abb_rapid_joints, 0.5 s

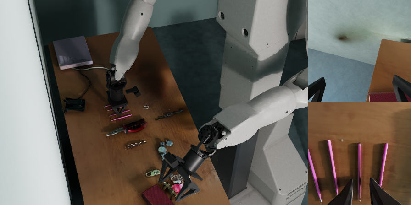R joints -23 -44 69 64 76 34 33, 422 -342 19, -1 0 -100, 22 98 0, 23. L joints -6 8 -1 -97 0 40 0, 591 269 282, 77 5 -63, -3 -99 -12, 89. Torso joints -38. Base. Camera 1137 970 1544, -40 -58 -70, -82 57 0
T_ROB_R: MoveAbsJ [-23.1,-43.7,69.0,64.4,75.5,34.0,32.7], vmax, fine, tool0;
T_ROB_R: g_MoveTo 22.8;
T_ROB_L: MoveAbsJ [-6.0,7.6,-1.0,-96.8,0.5,40.2,0.2], vmax, fine, tool0;
T_ROB_L: g_MoveTo 88.9;
Set_torso [-37.7];
Set_base [0.0,0.0,0.0];

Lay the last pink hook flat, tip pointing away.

T_ROB_R: MoveAbsJ [-22.8,-50.9,65.6,80.3,67.3,34.3,45.7], vmax, fine, tool0;
T_ROB_R: g_MoveTo 27.5;
